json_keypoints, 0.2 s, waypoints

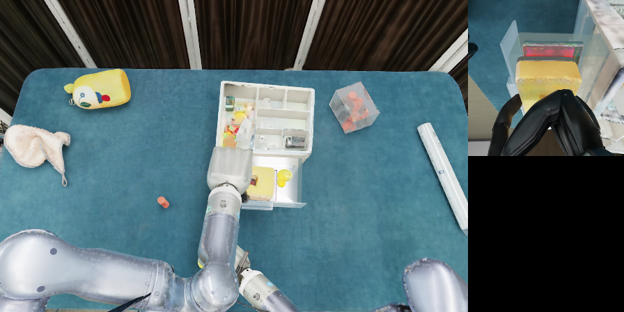R 284 8 58, -22 14 -97, 55 84 0, 51, tips -28 93 117, -43 135 134, -38 81 81, -50 80 67, -57 81 48. L 442 -42 192, -2 -49 -87, 100 -4 0, 69, tips 19 84 129, 34 140 144, 32 78 86, 43 79 71, 57 78 60. Camera 244 -17 863, 36 0 -93, 2 -100 0
{"right": {"points": [310.3, -8.8, 174.1, 265.1, -21.2, 58.1, 303.8, 37.7, 58.1], "thumb": [-28.4, 93.3, 116.5], "index": [-43.4, 135.0, 134.3], "middle": [-38.0, 80.7, 81.1], "ring": [-49.8, 80.3, 67.5], "little": [-57.1, 81.3, 48.4]}, "left": {"points": [444.5, 17.7, 296.8, 486.9, -43.4, 192.6, 397.9, -39.7, 192.3], "thumb": [18.6, 84.2, 128.8], "index": [33.8, 140.0, 144.0], "middle": [31.9, 77.7, 86.1], "ring": [43.4, 79.3, 70.9], "little": [57.4, 77.9, 60.0]}}

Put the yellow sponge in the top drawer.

{"right": {"points": [310.5, -9.2, 174.0, 263.3, -24.6, 58.0, 305.9, 40.5, 58.1], "thumb": [-28.2, 93.6, 116.2], "index": [-43.5, 134.2, 134.2]}, "left": {"points": [443.3, 18.9, 296.9, 493.4, -42.6, 192.9, 389.3, -38.3, 192.4], "thumb": [19.3, 81.5, 131.2], "index": [33.2, 144.0, 144.0]}}
